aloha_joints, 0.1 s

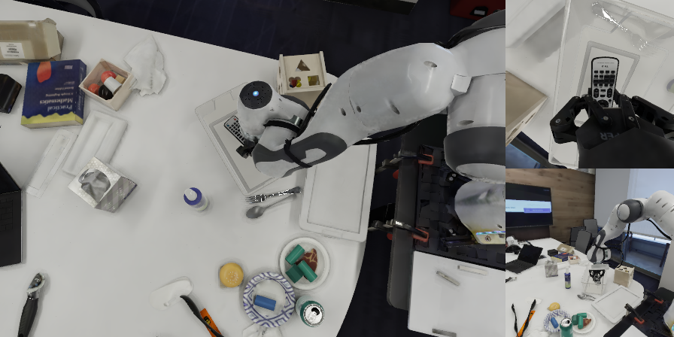R joints 0 53 -7 -101 11 153 19, 622 -84 71, -2 -1 -100, 56 83 -2, 50. Camera 569 233 992, 5 -26 -96, -98 -20 0
[-0.005, 0.931, -0.126, -1.769, 0.188, 2.673, 0.327, 0.57]

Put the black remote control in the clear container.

[-0.036, 1.061, -0.101, -1.651, 0.191, 2.712, 0.301, 0.12]
